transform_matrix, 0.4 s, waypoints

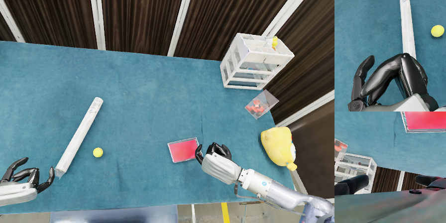R 333 -302 158, 75 -22 -62, 9 97 -23, 65, tips -9 90 123, -20 142 139, -23 80 86, -37 79 75, -49 78 59. L 276 227 123, 72 -2 -69, -29 -91 -28, 63, tips 28 85 121, 44 138 136, 40 80 83, 47 80 63, 64 78 55. Camera 134 -27 753, 47 -18 -86, -3 -98 19
right matrix: -0.650 0.091 0.754 0.333 -0.114 0.970 -0.216 -0.302 -0.751 -0.227 -0.620 0.158; gripper: 0.065; thumb: -0.009 0.090 0.123; index: -0.020 0.142 0.139; middle: -0.023 0.080 0.086; ring: -0.037 0.079 0.075; little: -0.049 0.078 0.059
left matrix: 0.630 -0.295 0.719 0.276 -0.404 -0.915 -0.021 0.227 0.664 -0.277 -0.695 0.123; gripper: 0.063; thumb: 0.028 0.085 0.121; index: 0.044 0.138 0.136; middle: 0.040 0.080 0.083; ring: 0.047 0.080 0.063; little: 0.064 0.078 0.055

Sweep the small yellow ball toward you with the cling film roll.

right matrix: -0.651 0.092 0.754 0.333 -0.114 0.970 -0.217 -0.303 -0.751 -0.227 -0.620 0.158; gripper: 0.069; thumb: -0.009 0.090 0.122; index: -0.020 0.141 0.139
left matrix: 0.627 -0.289 0.723 0.271 -0.397 -0.917 -0.021 0.236 0.670 -0.274 -0.690 0.136; gripper: 0.069; thumb: 0.028 0.086 0.121; index: 0.044 0.137 0.136
